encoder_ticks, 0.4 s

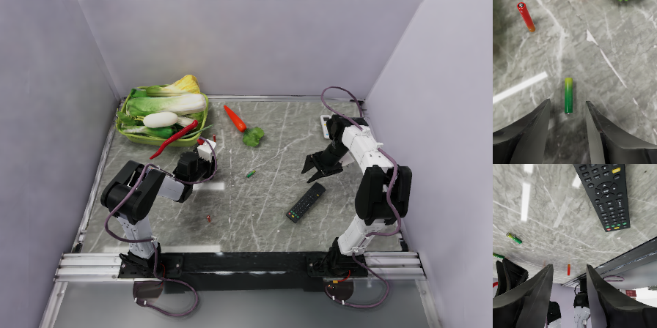R joints 1 100 79 -75 -13 68, 282 -226 124, -8 23 -97, -92 -39 -2, 39. L joints -23 104 33 47 4 3, 389 132 33, 81 -43 -39, -47 -88 -1, 40. Camera -181 20 953, 52 -3 -85, -1 -100 2
2063,3180,2952,1191,1895,2825,39,1790,3231,2425,2581,2099,2081,40

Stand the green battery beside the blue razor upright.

2063,3180,2952,1191,1895,2825,40,1788,3272,2419,2640,2095,2078,40
